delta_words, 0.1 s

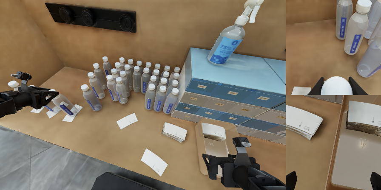R 287 425 50, 1 82 57, 100 0 -2, 94. L -411 373 304, 34 52 78, 92 0 -40, 31. Base. Camera 571, 2 78 62, 100 -3 0

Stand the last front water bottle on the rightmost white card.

R right 0 tipaway 0 open 1 L left 1 down 3 tipaway 0 close 19 B500500500
